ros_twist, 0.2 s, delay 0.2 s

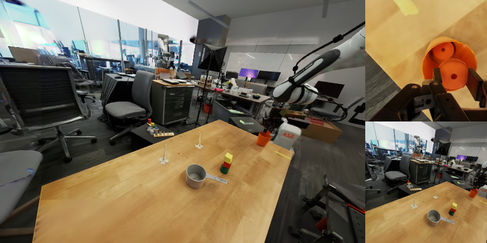R 511 -358 120, 0 0 -100, 57 82 0, 36. Camera 385 557 452, 66 -61 -44, -63 -77 12

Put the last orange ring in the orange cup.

twist: {linear: {x: -0.005, y: 0.005, z: -0.075}, angular: {x: 0.00, y: 0.00, z: 0.00}}
gripper: {position: 0.000}
